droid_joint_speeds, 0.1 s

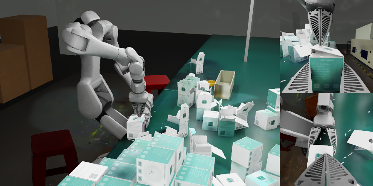R joints 27 -66 -131 -132 35 -36 45, 356 -133 133, -7 30 -95, 98 21 0, 0. L joints 83 32 44 -74 -25 -32 -49, 334 -115 60, 13 -99 -7, -99 -13 0, 97. Camera 909 -1670 861, -32 88 -34, 94 34 0

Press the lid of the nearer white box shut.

[-0.05, 0.03, 0.00, 0.04, -0.01, 0.03, -0.03, 1.00, 0.00, 0.00, 0.00, 0.00, 0.00, 0.00, 0.00, 0.21]
